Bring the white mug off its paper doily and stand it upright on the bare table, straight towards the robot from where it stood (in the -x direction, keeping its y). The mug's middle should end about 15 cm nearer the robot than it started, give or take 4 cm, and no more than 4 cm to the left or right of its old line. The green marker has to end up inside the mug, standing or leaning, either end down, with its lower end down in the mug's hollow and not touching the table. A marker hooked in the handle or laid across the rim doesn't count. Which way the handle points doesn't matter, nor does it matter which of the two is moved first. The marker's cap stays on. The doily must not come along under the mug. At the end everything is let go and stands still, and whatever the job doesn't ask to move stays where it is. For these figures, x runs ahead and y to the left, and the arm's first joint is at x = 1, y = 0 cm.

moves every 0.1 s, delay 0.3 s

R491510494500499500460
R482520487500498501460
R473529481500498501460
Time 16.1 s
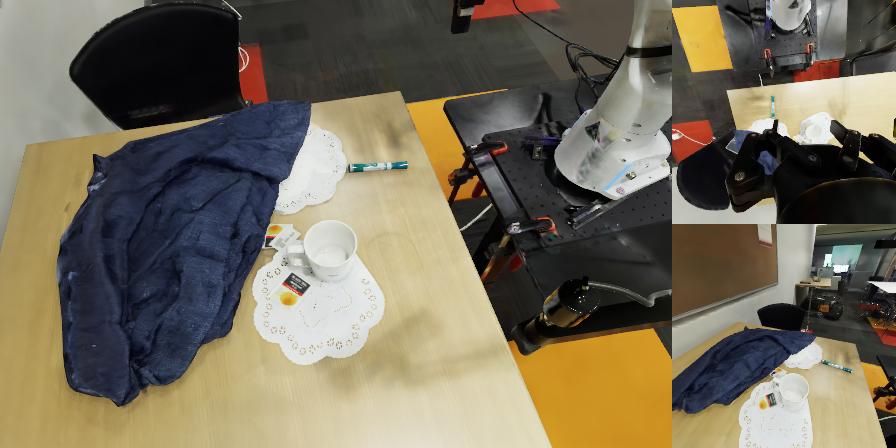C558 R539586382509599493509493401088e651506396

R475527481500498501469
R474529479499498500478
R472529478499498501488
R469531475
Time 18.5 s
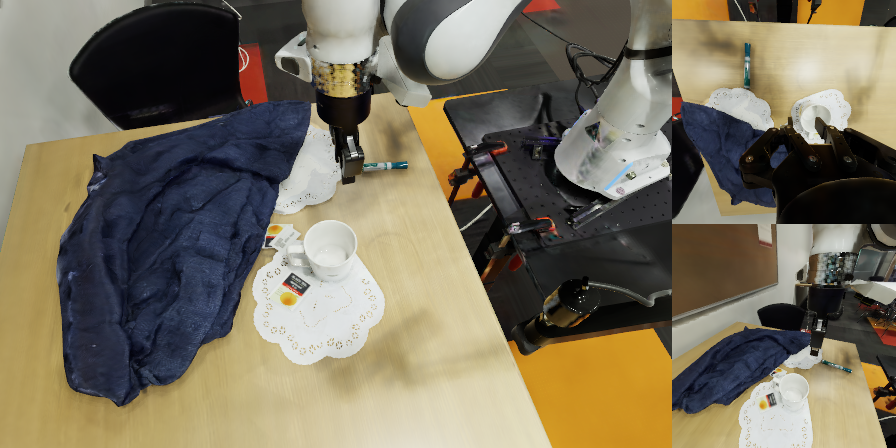C558 R503638357503600495521494402044e600510382

R484518488498498501500
R486515489498498501500
R487511490498498501500
R488509490
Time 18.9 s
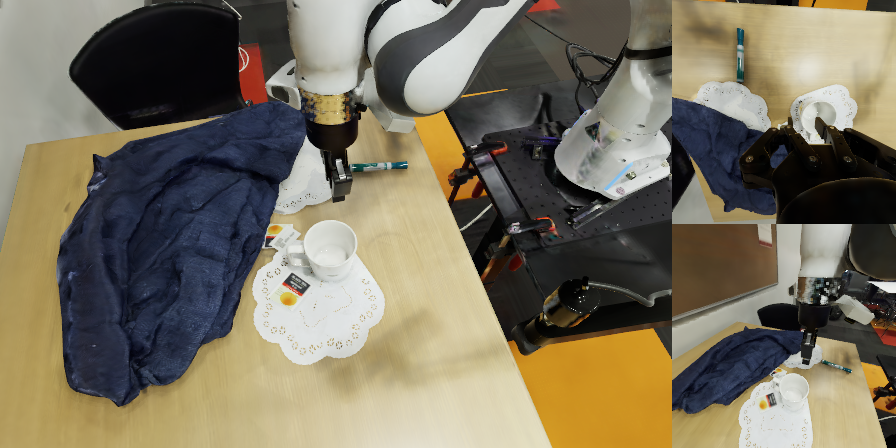C558 R499646355503600495522495403044e593513380

R488507490
R489507490
R489507490
R490506491
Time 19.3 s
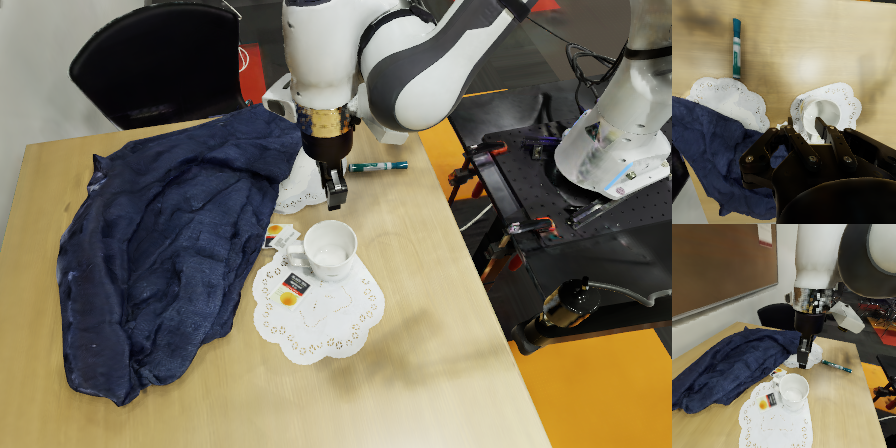C558 R498649355503600495523495403044e590515379

R491504492
R492501493
R493499493
R493498493
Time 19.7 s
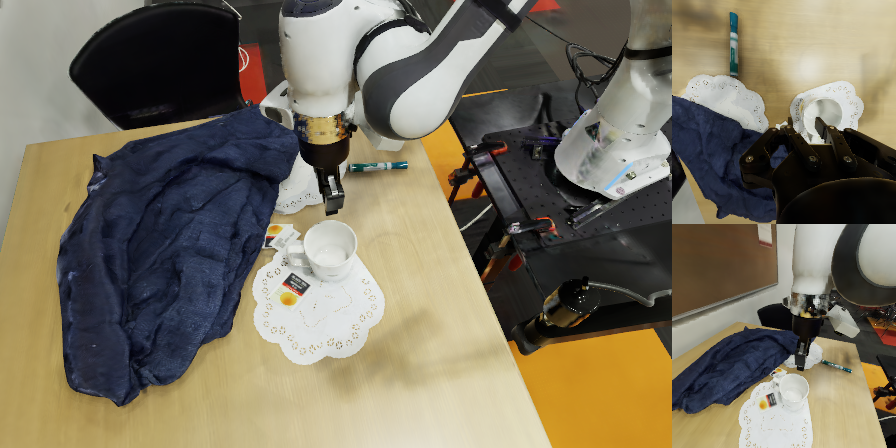C558 R497652354503600495523495403044e588516378

R495498494
R497500496
R499501498
hold
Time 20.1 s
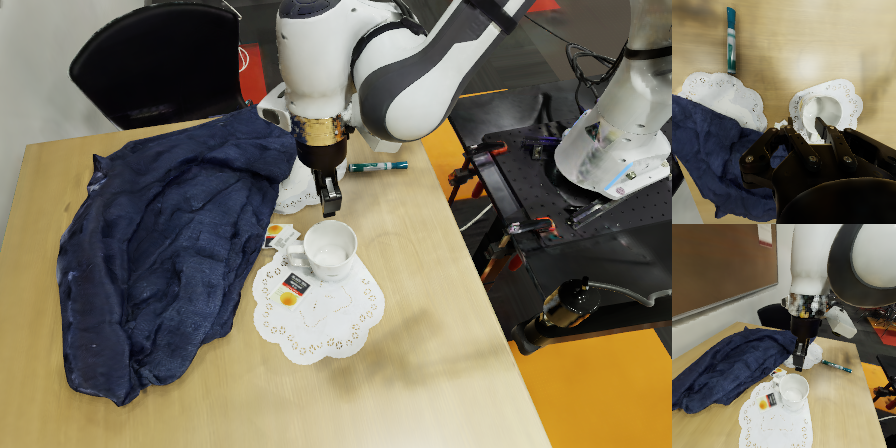C558 R495651352502600494524493403044e587517378

hold
hold
hold
hold
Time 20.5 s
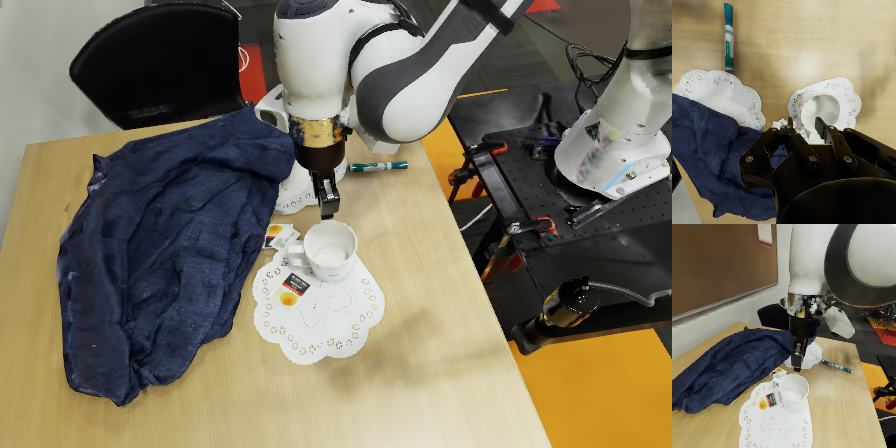C558 R495652352502600493524493403044e587517378

R500514499
R501529497
R501530497
R502536497
R502537497
R501533498
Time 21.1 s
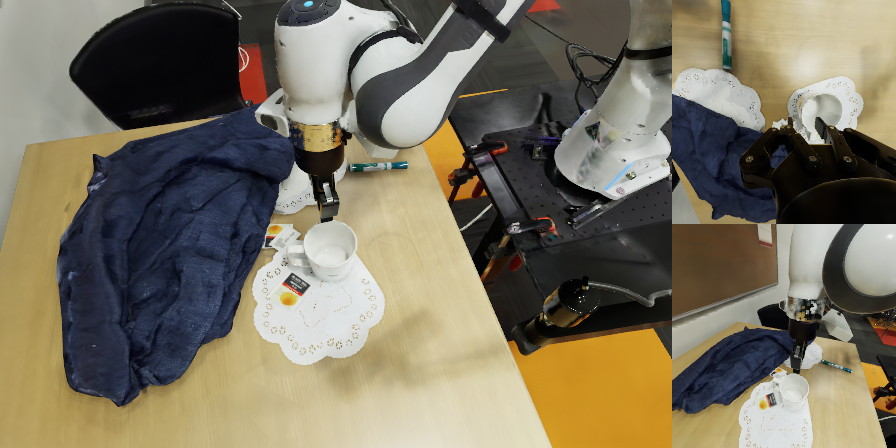C558 R495655351502600493524493403044e585518377

R500529498
R499518499
R498509499
R498502499
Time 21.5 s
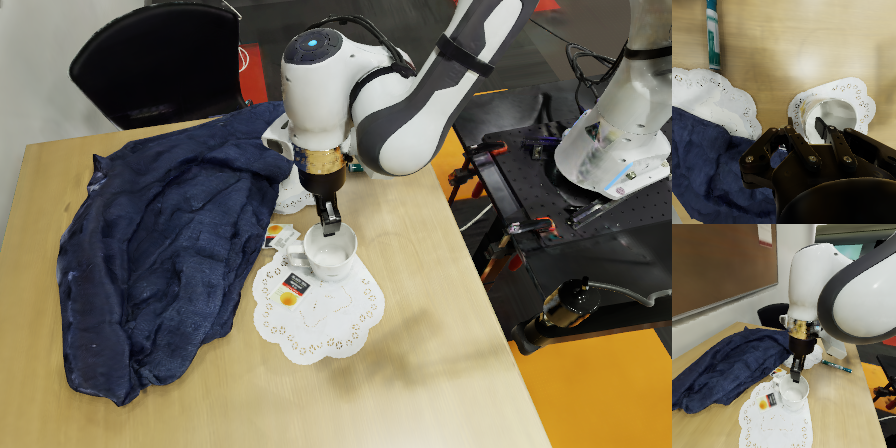C558 R496667351502600494524493403044e580523375

R498499499
R499498499500499501460
R500499499500499500460
R501499500500500500460
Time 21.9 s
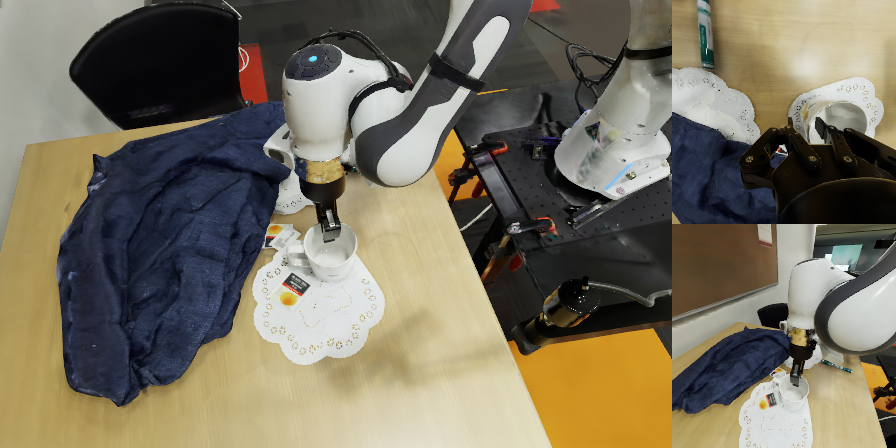C558 R495669351502600494524493403044e578525375

R501499500500500500469
R501499500500500500479
R501499500500500500488
R501500502500500500494
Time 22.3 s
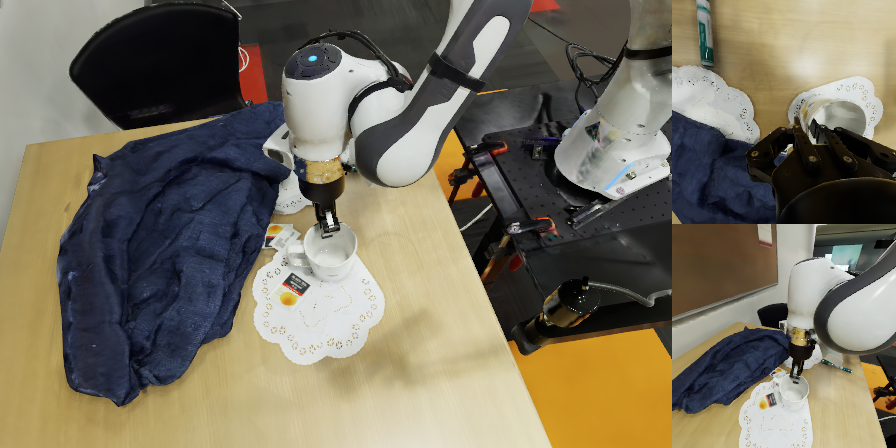C558 R495669350502600494524493403017e578525375

R501500502500500500494
R502489502499500500495
R502478502498500499495
R510470504497500499495
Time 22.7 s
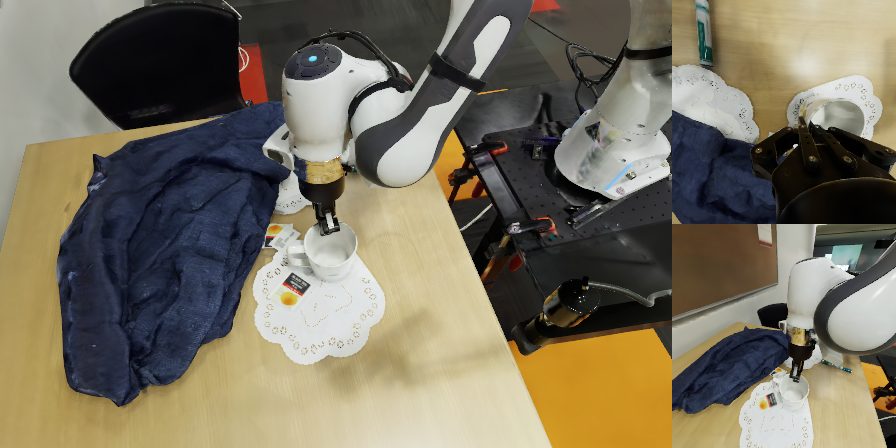C558 R495669350502600493524493403006e578524375

R519464506497500499495
R534469509497500499495
R548475511
R550482510
R553487511
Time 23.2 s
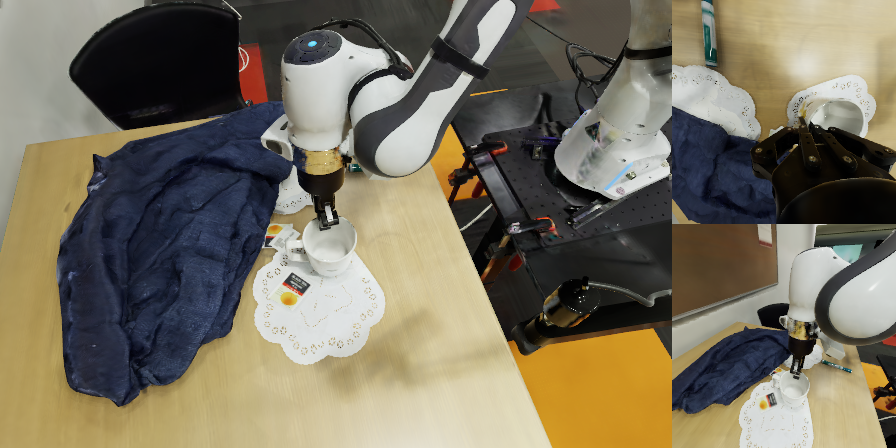C558 R495665351501600492524491403006e581522376

R552489511
R547490510
R549490511
R549489512
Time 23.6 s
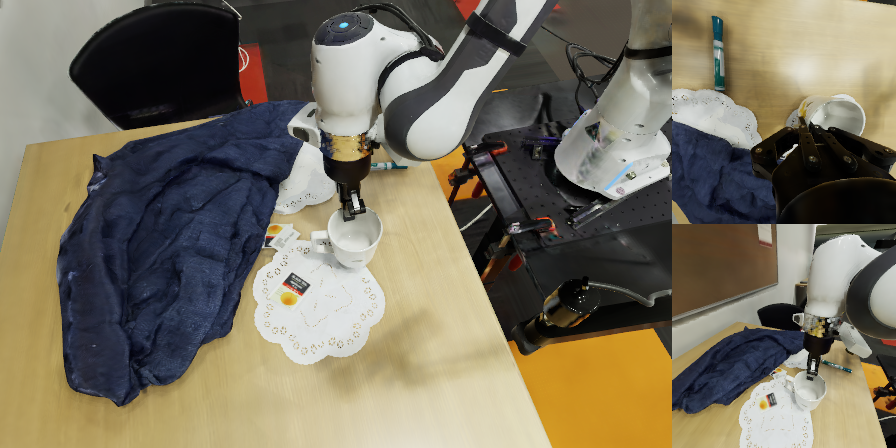C558 R509662354504599491524490403006e589516379

R545489511
R540495510
R534499509
R528503507
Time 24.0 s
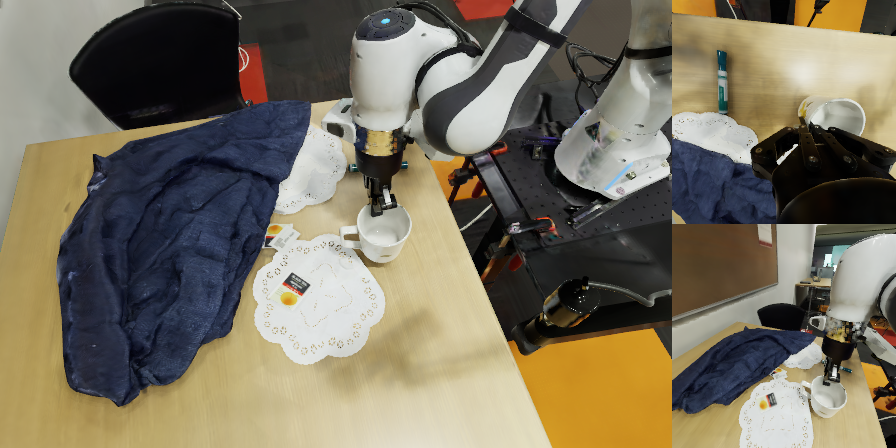C558 R522663357504599491524490403006e595512380

R520502505
R512503503
R506503502
R503504501
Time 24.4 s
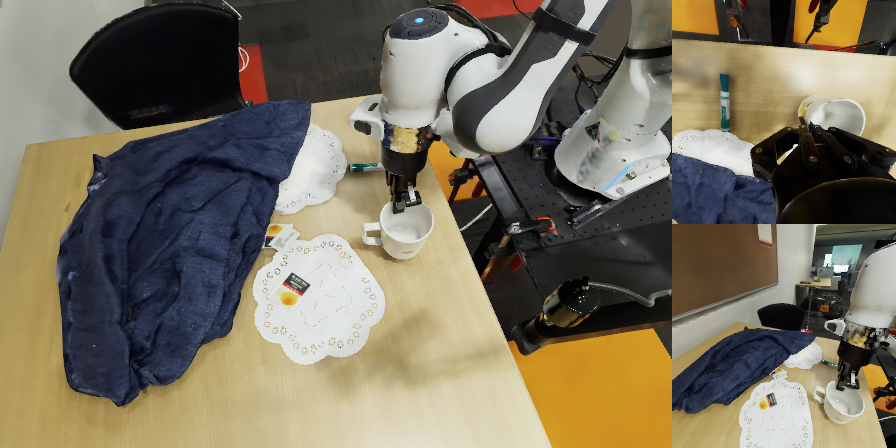C558 R531665359504599490524490403006e598511381

R502506500
R501508500
R501509500
R501509500
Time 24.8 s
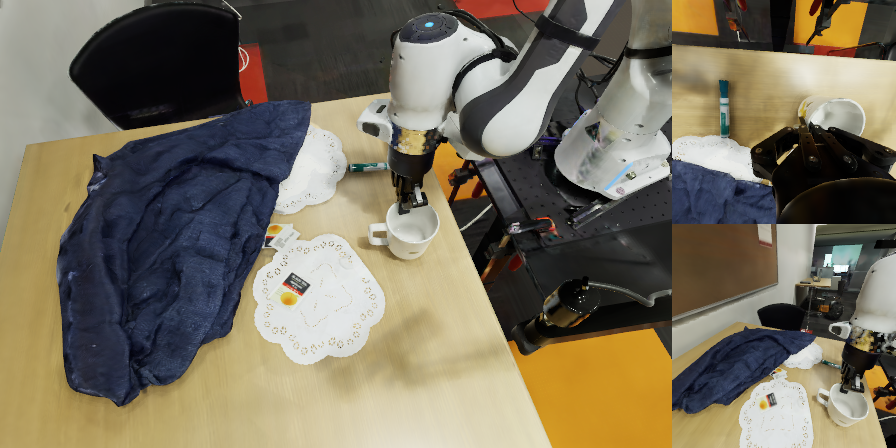C558 R532667360503599490524490403006e598511381

R500506500
R500503499
hold
hold
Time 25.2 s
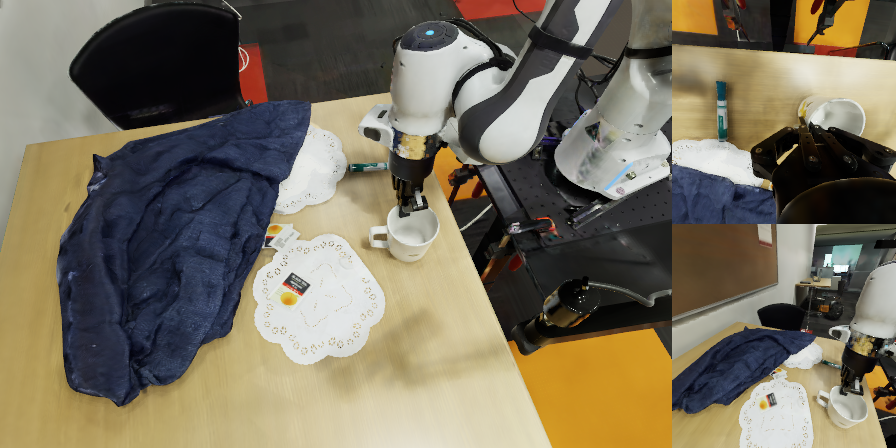C558 R533670360503599490524490403006e596512380

hold
R500500499500500501535
R500500500500500500535
R501500500500500500533
R501501501500500500523
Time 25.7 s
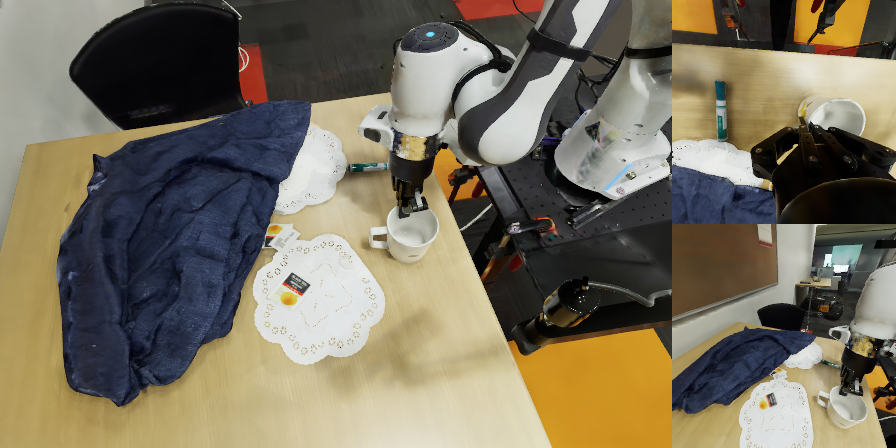C558 R532670360503599490524490404007e595512380

R501484502500500500514
R501467503500500500505
R498453509501500497514
R497443516502501494514
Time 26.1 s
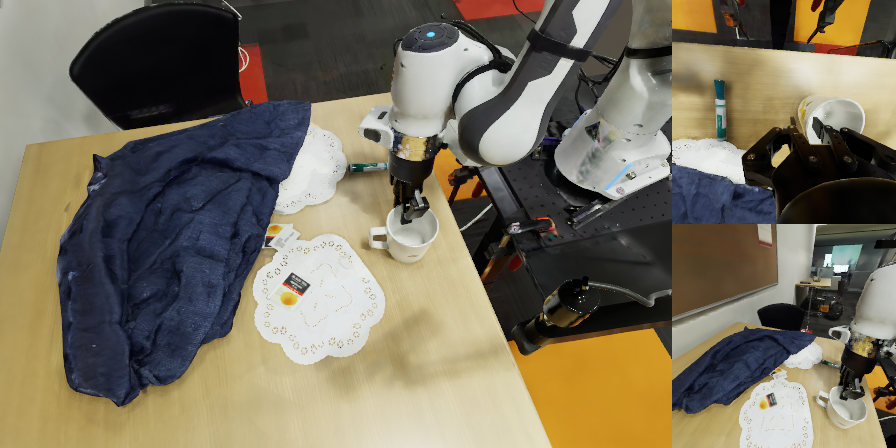C558 R532669359502599490524490404038e596512381

R490454529504503488514
R483469539507504483505
R482485536507504484500
R478498539508505482500
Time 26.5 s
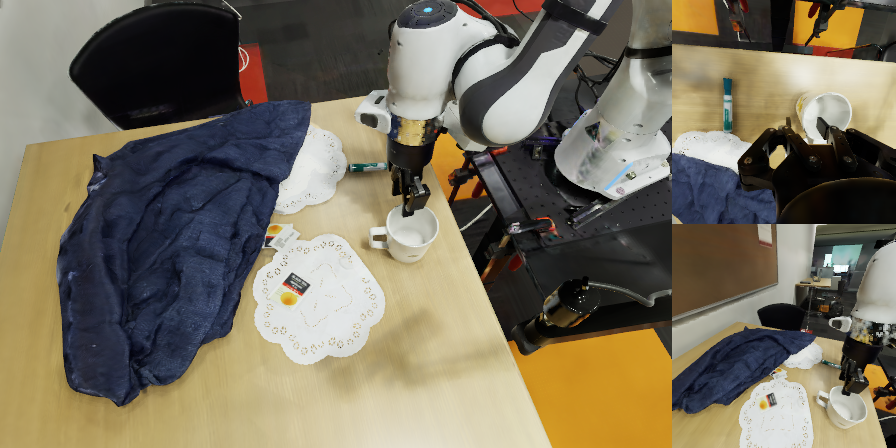C558 R531658361506599489524488404055e602509383

R476507540509505480500
R478510536509504482500
R474514539510504481500
R473516541510504480500
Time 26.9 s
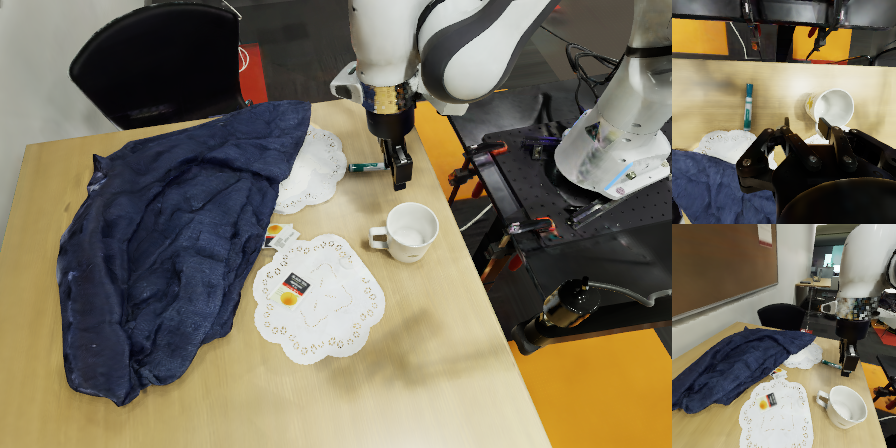C558 R527653370519598492519488403055e602509386

R474515539510504481500
R472519541510504481500
R472523543511503482500
R473525542511503482500
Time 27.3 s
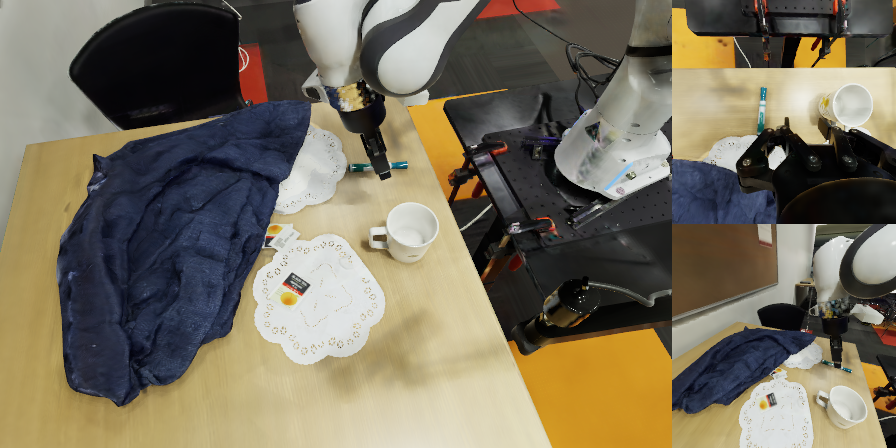C558 R521657380536593495514489401055e587517386

R478520535510502486500
R481519531510502488500
R484516527509501490500
R486512526509501491500
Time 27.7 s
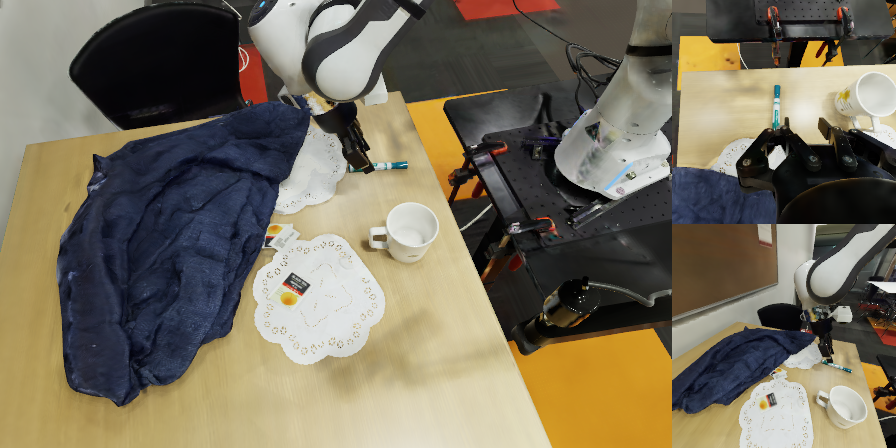C558 R515664388549587497509491401055e574527386

R488509525509501492500
R490507524509501493500
R491504522508501493500
R492503520508500494500
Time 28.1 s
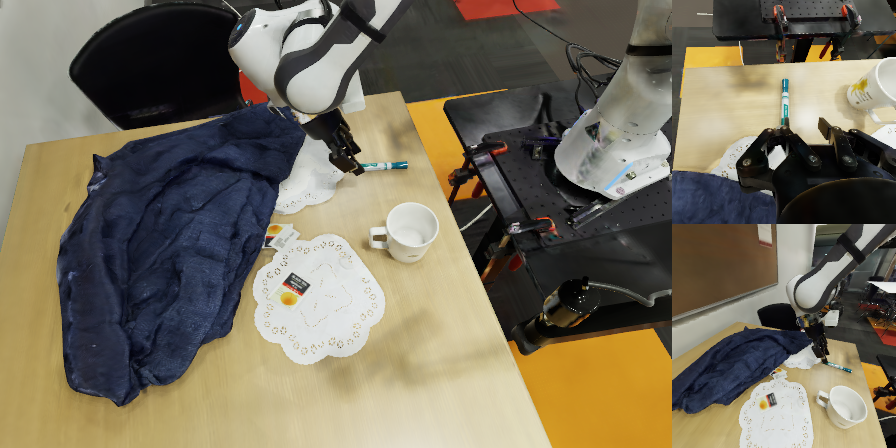C558 R512670392555583498508492401055e566535387

R493502520508500494500
R493501520508500494500
R494501520508500494500
R495499519508500495500
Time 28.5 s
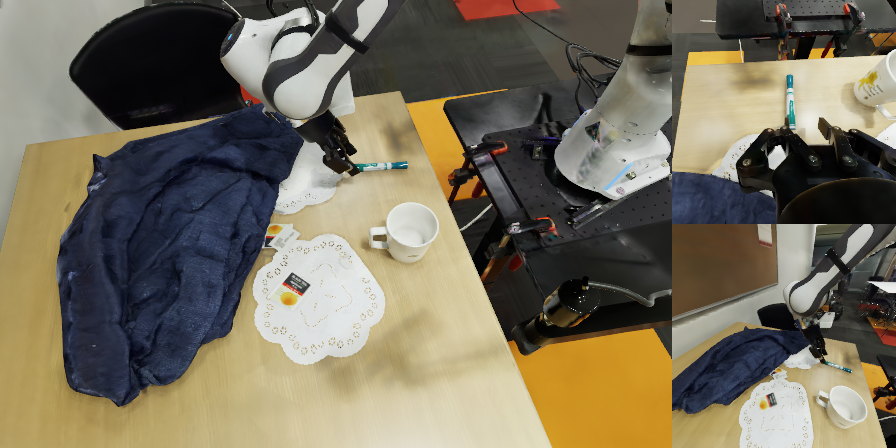C558 R510673394558582498507493400055e563540388

R496497517508500496500
R497495516508500497500
R498493515508500497500
R499493515508500497500
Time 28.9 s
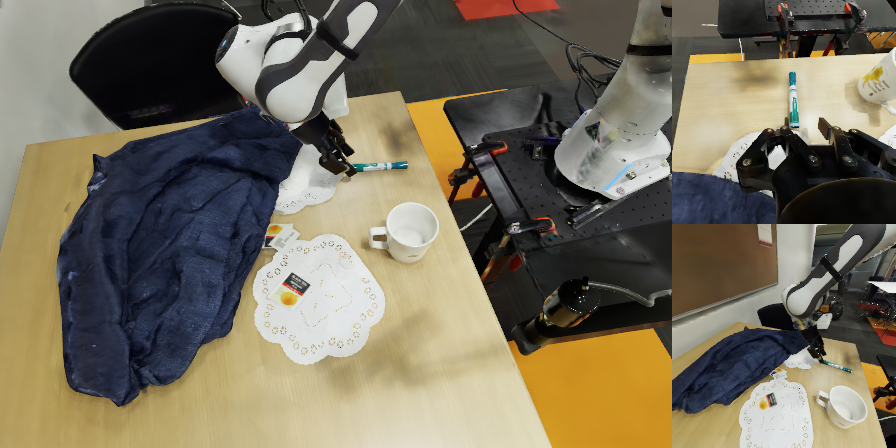C558 R509675395560580498506493400055e561543388

R499493515508500497500
R499494512506499498500
R499497507504499498500
R500499502503499499500
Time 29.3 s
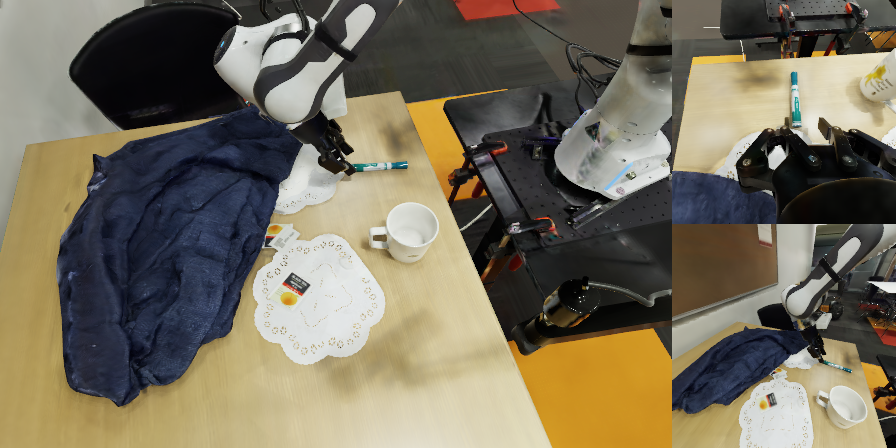C558 R509675398561580501506496400055e560544388

hold
hold
hold
hold
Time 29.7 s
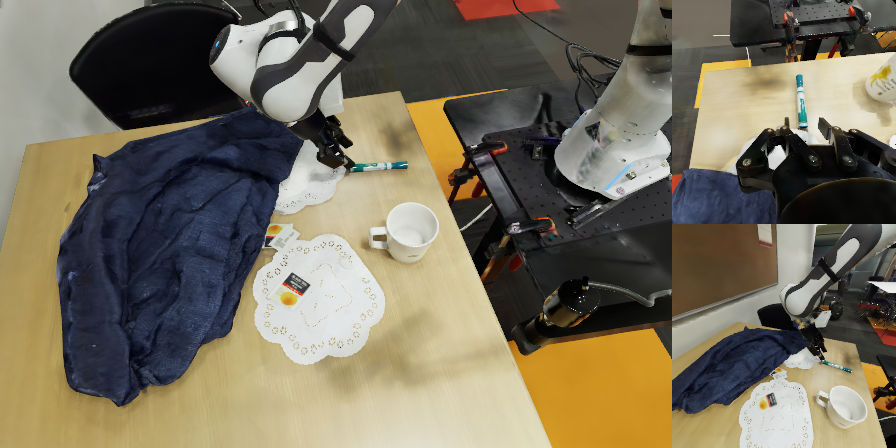C558 R509674399562579504506500400055e560545388

hold
hold
hold
hold
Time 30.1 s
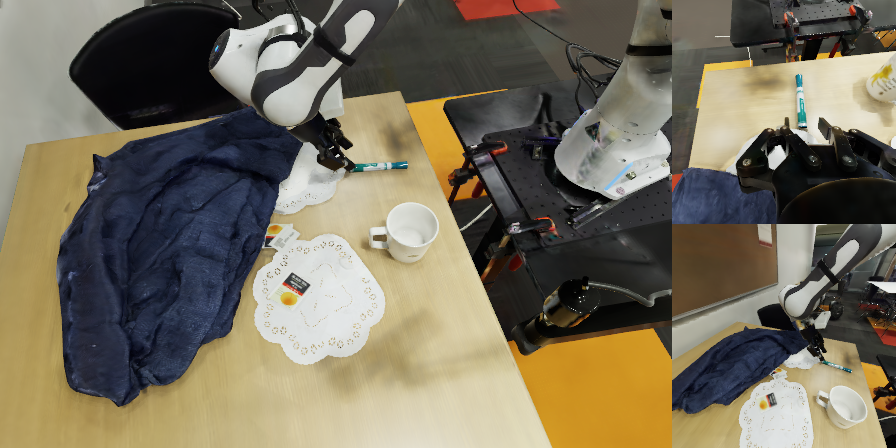C558 R509674399562578505507501400055e560545387

hold
R506507499499500500486
R513514499499499500486
R515520498499498500488
R516524498
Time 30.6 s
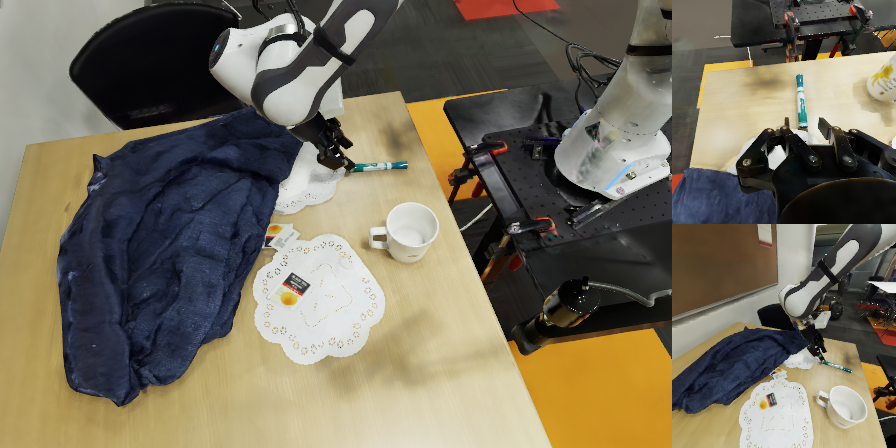C558 R509674399562578505507501400052e560545387

R512523498
R509520497
R505513497
R503508497499498502500
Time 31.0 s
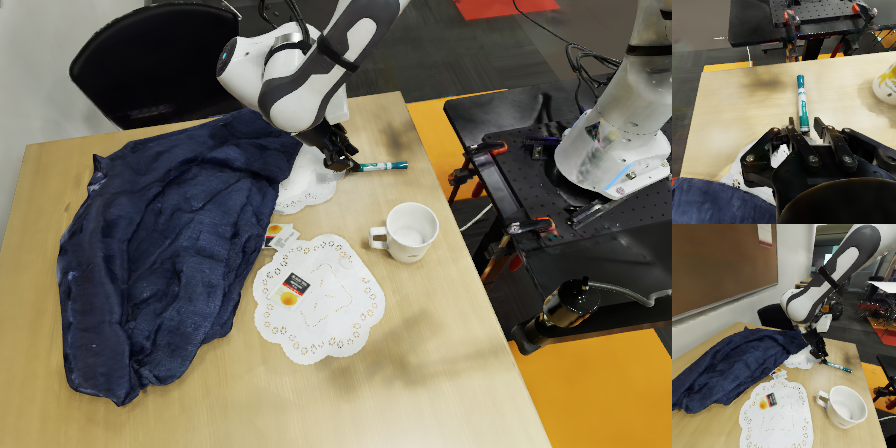C558 R512679400563578505507501400040e559546387

R502505497499498502500
R502504497
R502504498499498502460
R502503498499498502460
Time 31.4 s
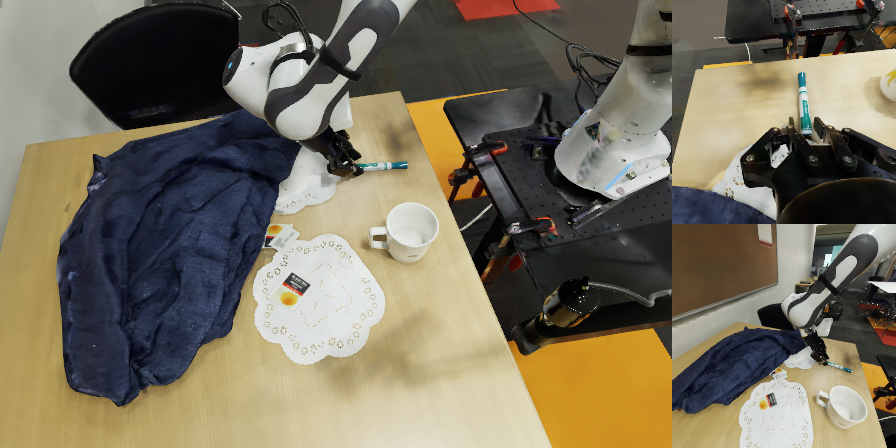C558 R513681399563578505507501400040e559547387

R503502498499499501463
R503500498499499501473
R502499499499500501482
R501498499499500501482
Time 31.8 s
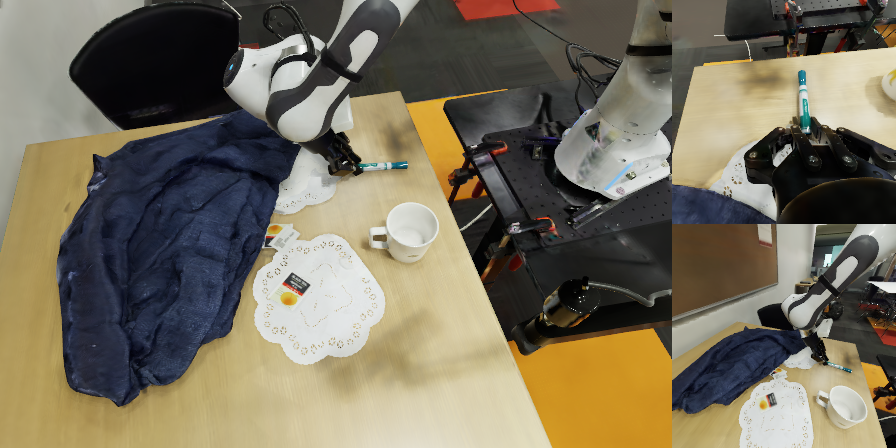C558 R513682399562578506509501400019e559547386

R501499500499500500482
hold
R500486499500500501490
R500472499499500502490
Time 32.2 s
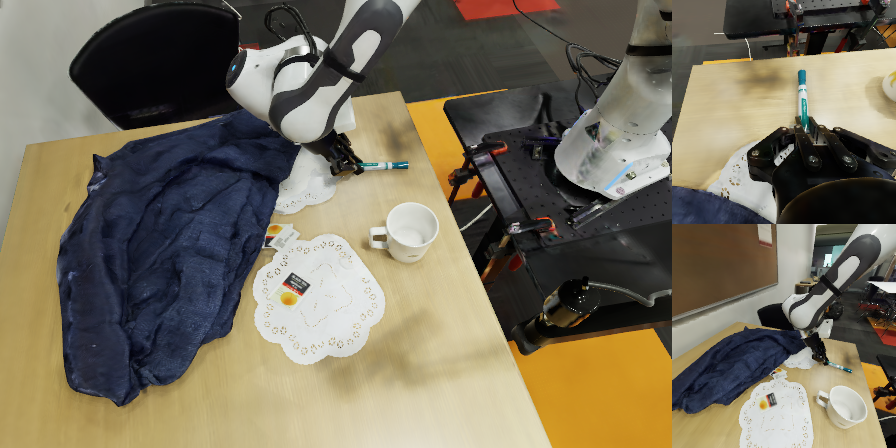C558 R514682399562579506509500400019e559546386

R501459494498499508490
R503450489497497513490
R507447484496496519490
R511447481495495521490
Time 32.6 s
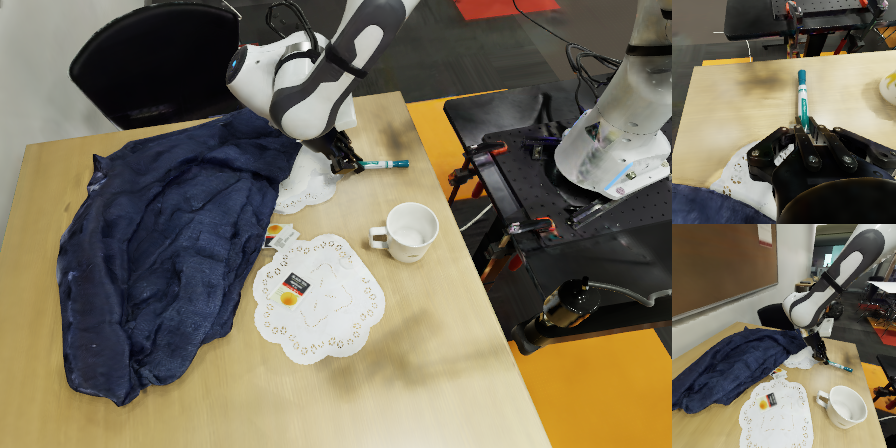C558 R513678398560580505510499400019e563541386

R515449479494494523490
R518451478494494523490
R519454476494494524490
R518456474494494524490
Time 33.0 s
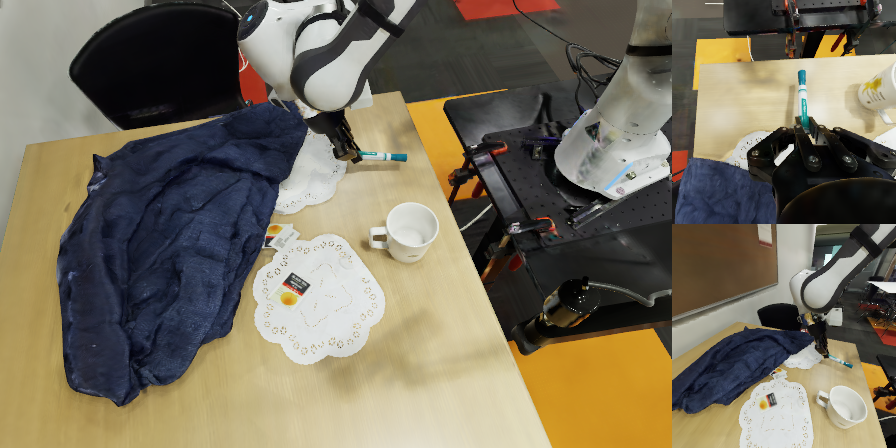C558 R511666394544590504514498401019e573528387

R518457470494495524490
R518459467493495524490
R518460463492495524490
R518462460492495524490
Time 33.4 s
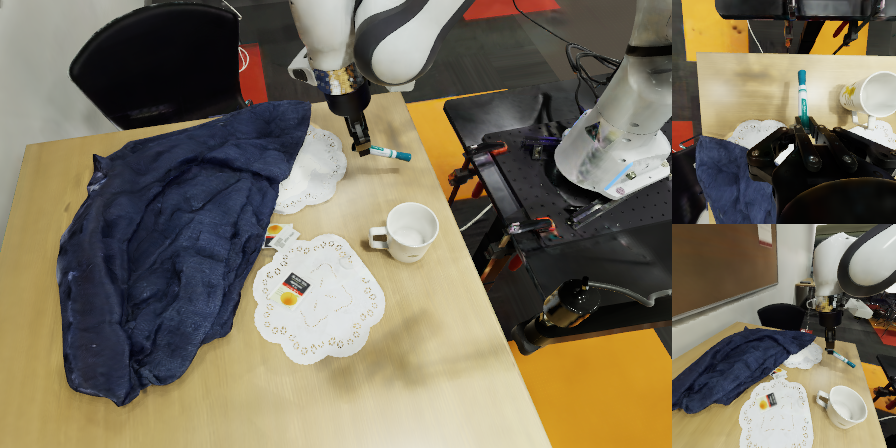C558 R514653386518598501523497403019e595512387

R518465458492496522490
R517468457492496521490
R513475465493498516490
R512478464493498516490
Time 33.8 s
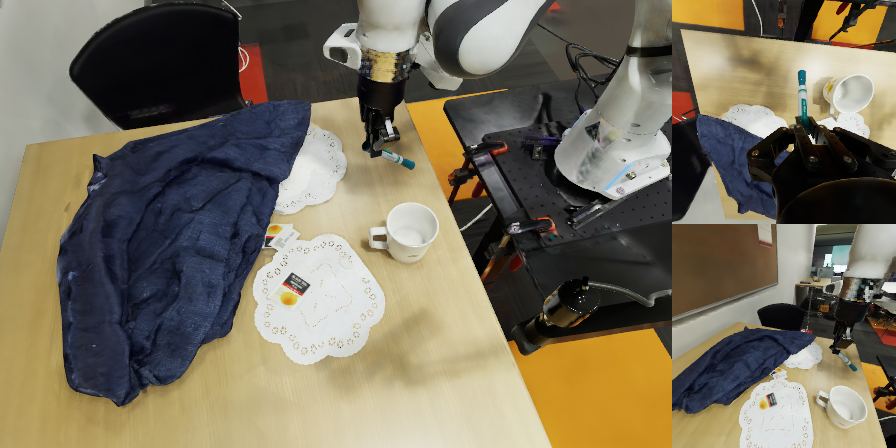C558 R518643375493600496530498405019e613505388

R510481463494498515490
R510482462494498515490
R507487472495499510490
R505489476495500508490
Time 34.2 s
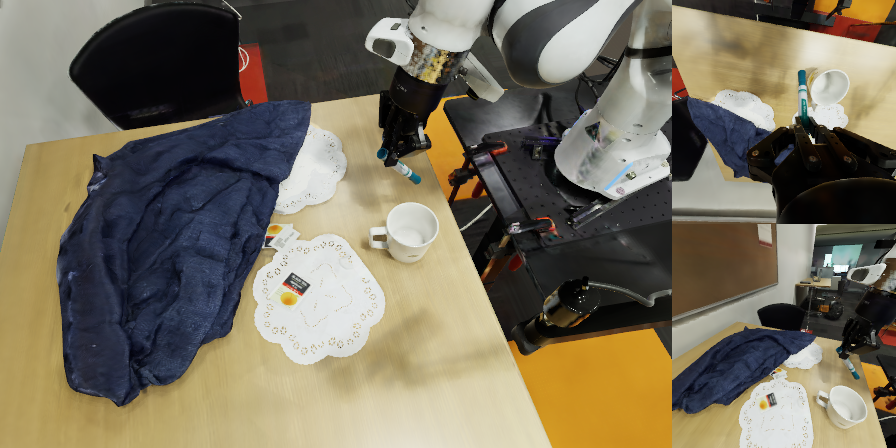C558 R522637365478597491534499406019e625503389

R502490478495502507490
R501491478496502506490
R501492478496502505490
R500493481496502504490
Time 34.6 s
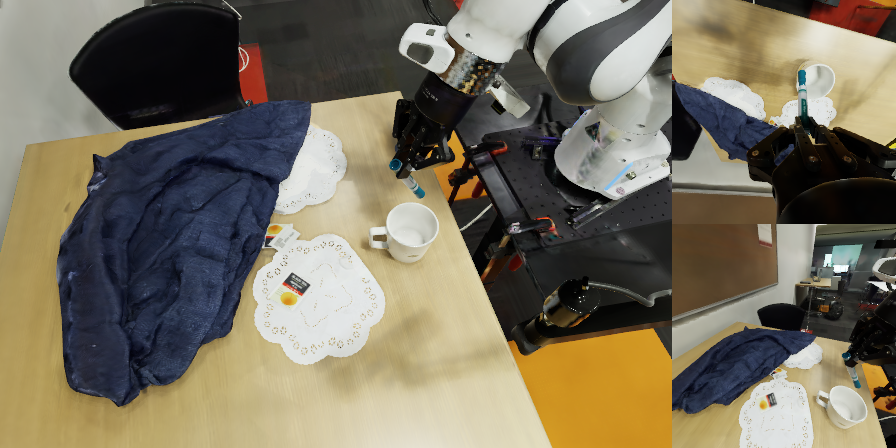C558 R526634357466593487539501408019e632503390

R499493483496502503490
R499494485496503503490
R498494486496503503490
R498494486496503502490
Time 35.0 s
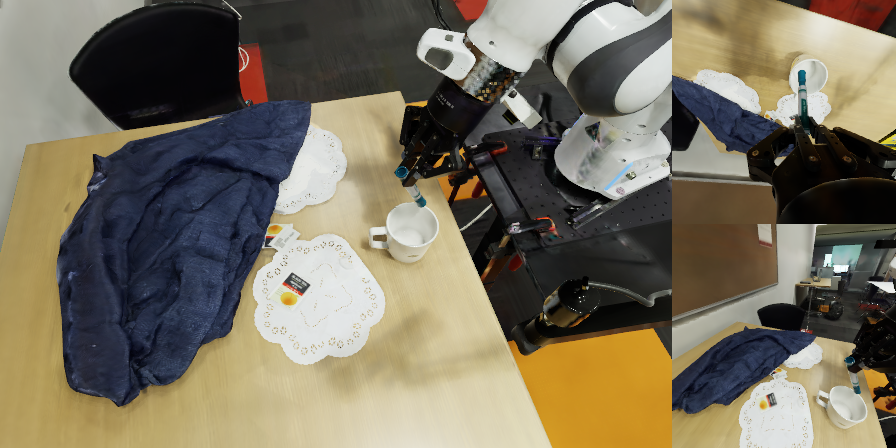C558 R527633351460591484540502409019e634503389

R498495486497503502490
R497495489497503501490
R496496492497503500490
R495496496497503500490
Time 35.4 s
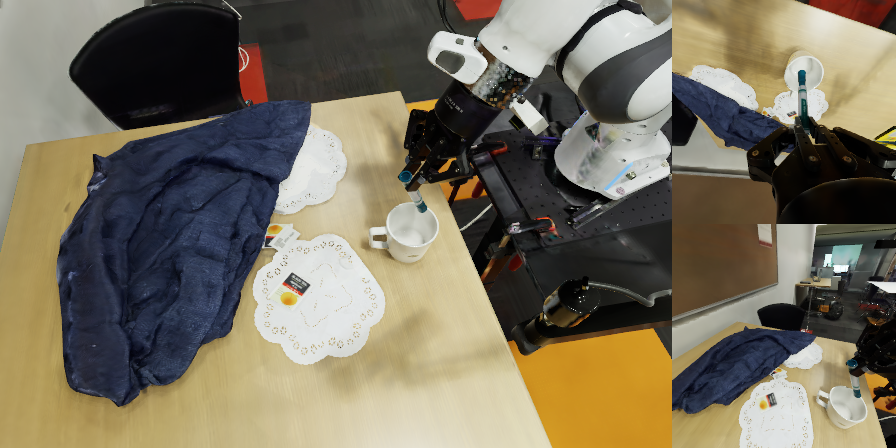C558 R528632348457589483541502409019e634503389

R494496497497504499490
R494497497497504499490
R494497497497503499490
R494497496498502499490
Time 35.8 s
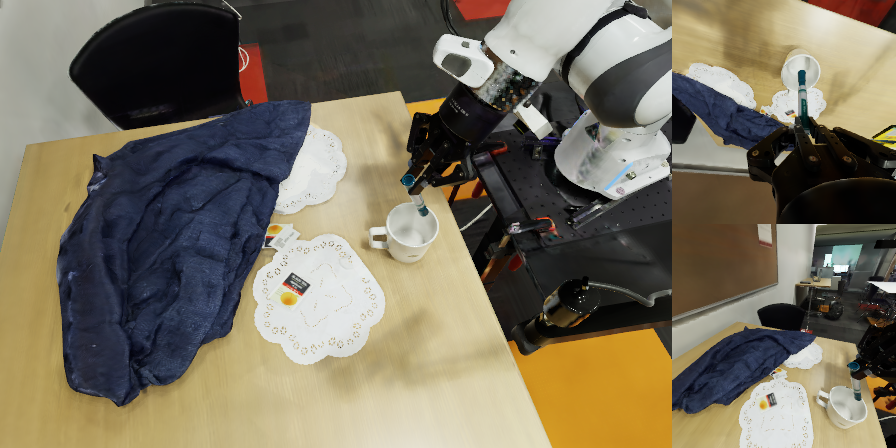C558 R529632347457588483541502409019e634503389

R494497496
R495498497
R497500498
R499502499
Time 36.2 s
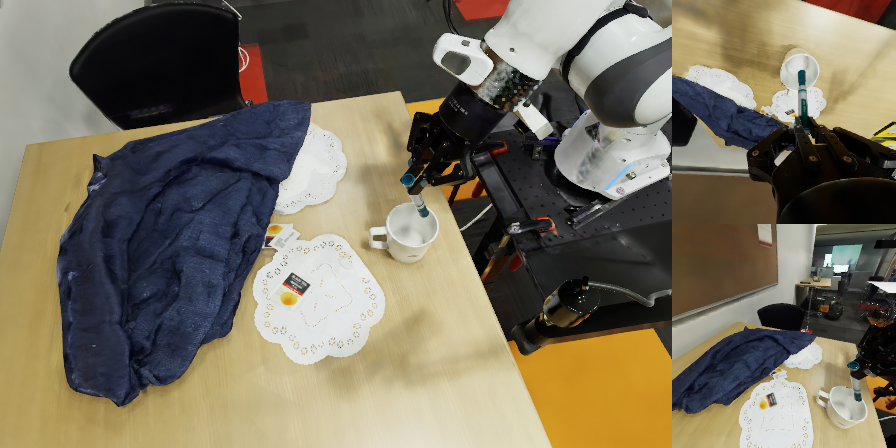C558 R528631347456588482539501408019e634503389

R500503500
R500503500
R500503500
R500502500
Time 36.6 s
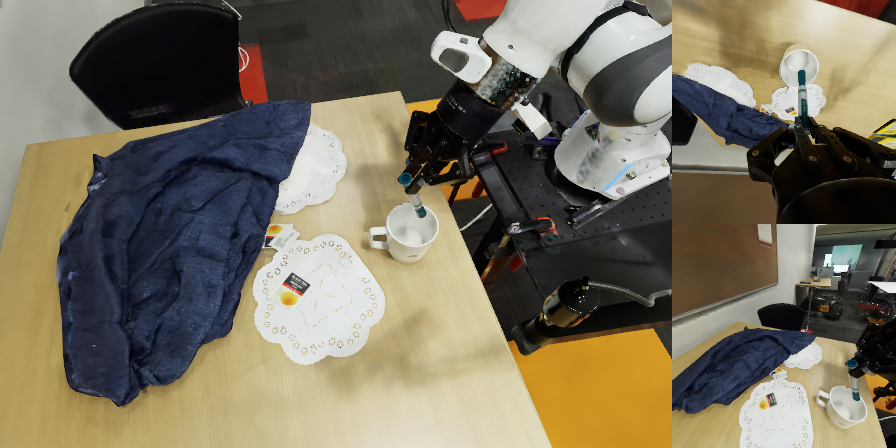C558 R528630346456588482539500408019e634503389

hold
hold
hold
hold
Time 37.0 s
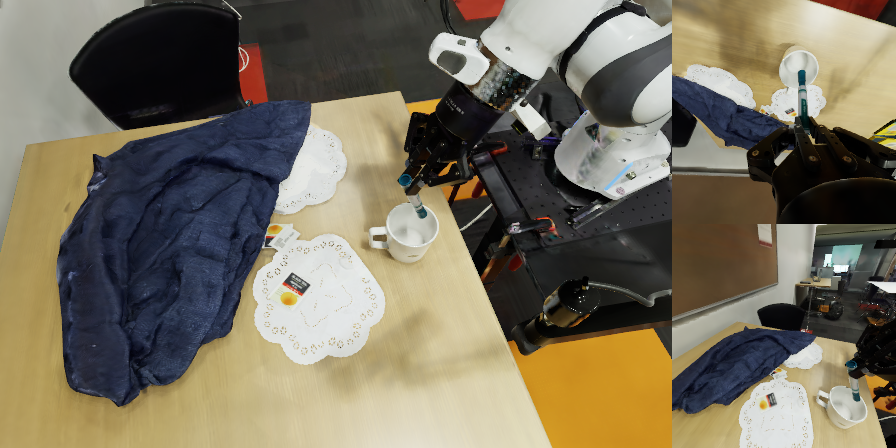C558 R528631346457588482539500408019e634503389

hold
R499514501
R498529501
R498530501
R497540502
R497545502
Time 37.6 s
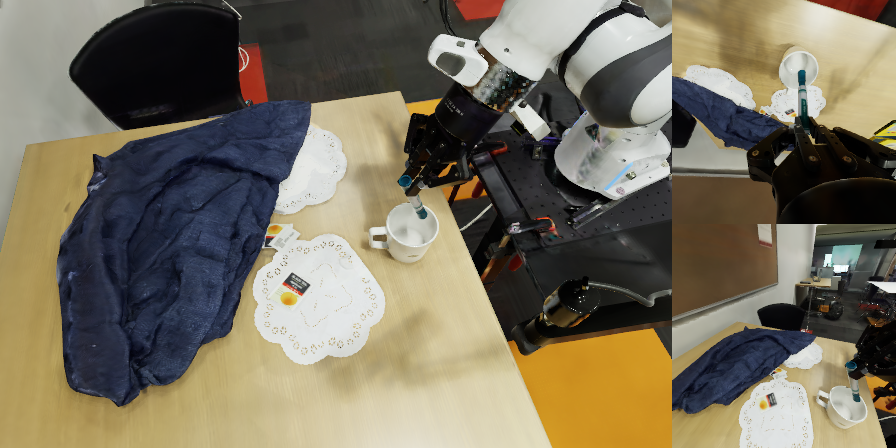C558 R528633346458589481539499408019e630503388

R496536501
R497536499
R497534496
R498531494
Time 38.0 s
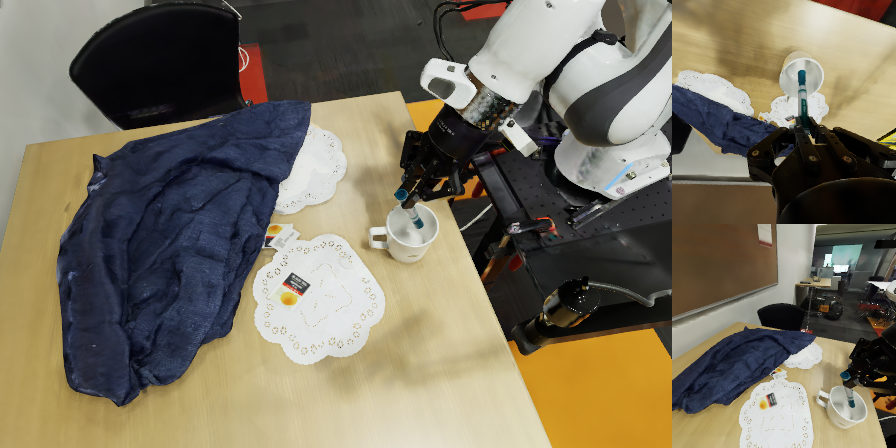C558 R528644348458589482539500408019e618505385

R498529494
R498520495
R498511495
R498503495
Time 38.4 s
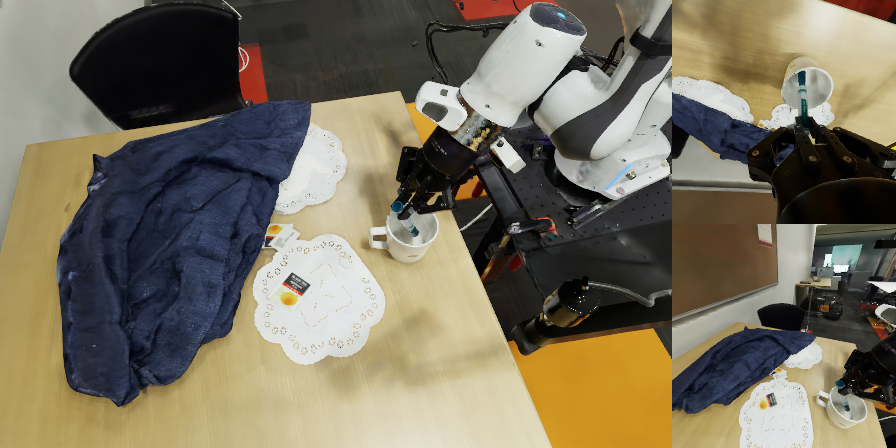C558 R527652348458589483539501408019e608507380

R499499495497501502490
R500497495497501502532
R502497496497501501532
R503499496498500501531
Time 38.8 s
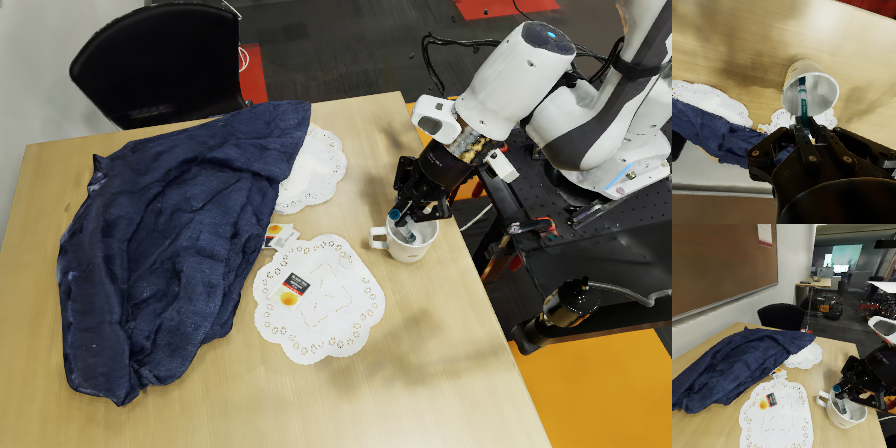C558 R527656348458589484539502408019e602510375

R503500498498500500522
R505486501499500500513
R508472504
R510458504
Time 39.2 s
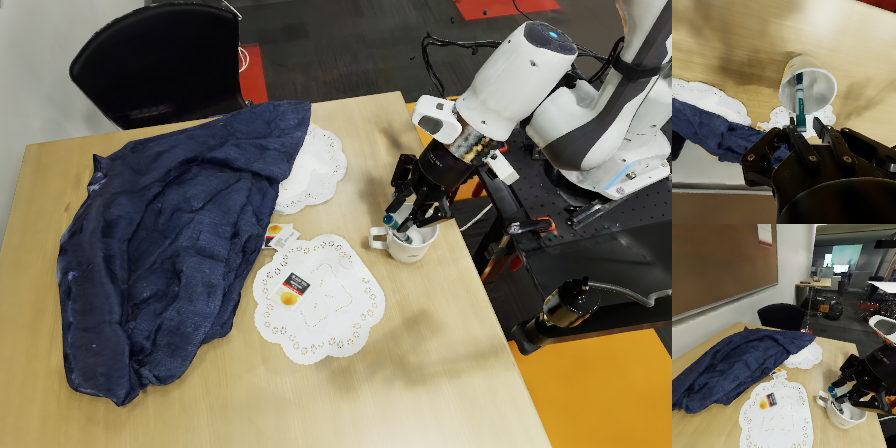C558 R526655346457588482539501408047e603510376

R513447505
R518442502
R522441500499497498500
R520456502499497499500
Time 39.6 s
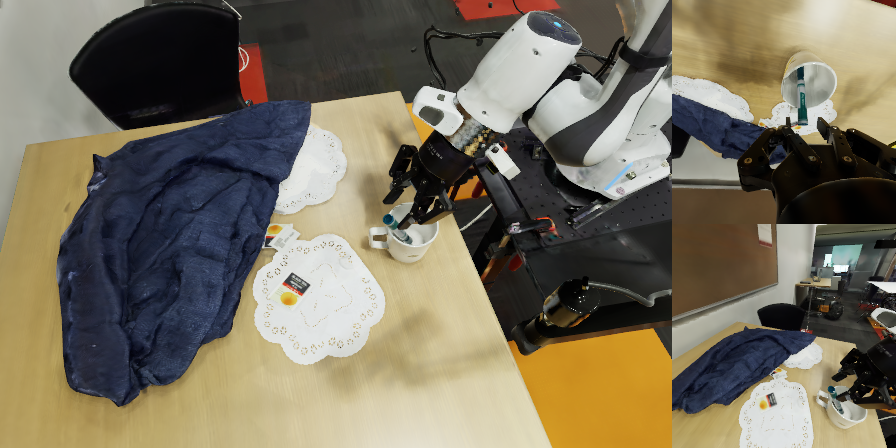C558 R525649348455588484536502407051e610507380

R516472507
R513487508
R512497506501498498500
R510500503501498498500
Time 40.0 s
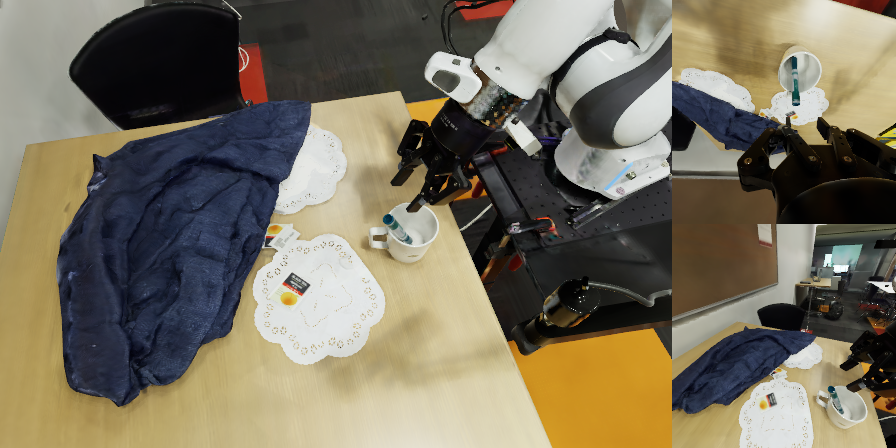C558 R527636346455588482537500407051e625503386

R508500502501498498500
R506499501
R504498501
R503498501
